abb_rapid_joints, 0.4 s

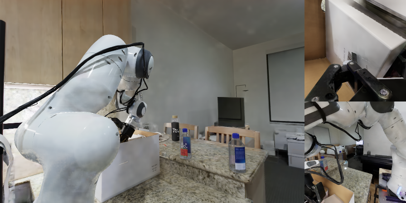R joints 14 32 27 -99 11 101 103, 362 402 183, -61 4 -79, 73 42 -54, 61. Camera -90 -342 455, 72 70 2, 70 -72 -3
MoveAbsJ [14.4,32.1,26.9,-99.4,10.8,101.2,102.8], vmax, fine, tool0;
g_MoveTo 60.9;

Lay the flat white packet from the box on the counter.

MoveAbsJ [15.0,30.9,27.3,-92.0,9.5,90.6,102.3], vmax, fine, tool0;
g_MoveTo 16.2;
